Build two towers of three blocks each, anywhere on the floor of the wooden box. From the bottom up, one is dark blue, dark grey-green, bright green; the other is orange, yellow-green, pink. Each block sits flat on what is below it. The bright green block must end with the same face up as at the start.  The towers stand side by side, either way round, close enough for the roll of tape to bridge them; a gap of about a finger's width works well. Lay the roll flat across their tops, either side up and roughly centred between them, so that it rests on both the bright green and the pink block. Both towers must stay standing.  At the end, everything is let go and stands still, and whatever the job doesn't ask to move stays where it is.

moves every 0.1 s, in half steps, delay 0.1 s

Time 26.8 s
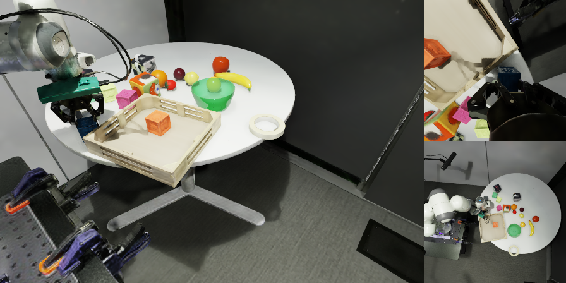C540 R406616400500600500408500460048e408457337

R500498497500498500460
R500496497500498500460
R500496497
R499496499
R499498499
hold
R498470496
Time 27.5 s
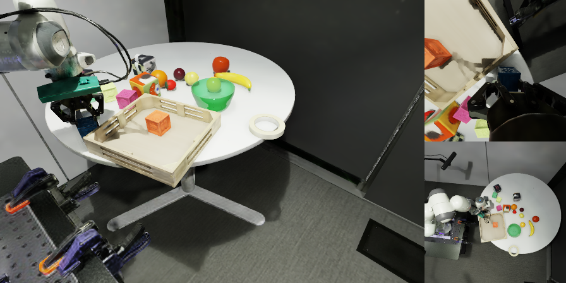C540 R407616400500600500408500460048e408456336

R497440492
R503398491501504501490
R508366488501508501490
R536368479501524501490
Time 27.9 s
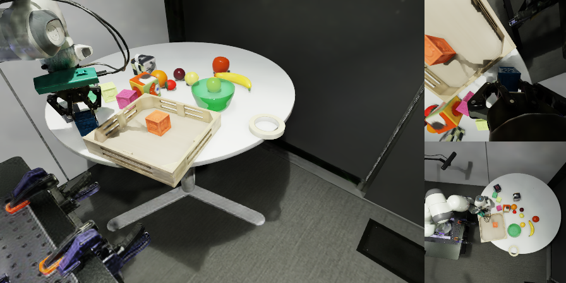C540 R406608401500600499409500459048e406452331

R559382473501538499490
R578420467501546499490
R583452468501548501490
R566478474502542504490
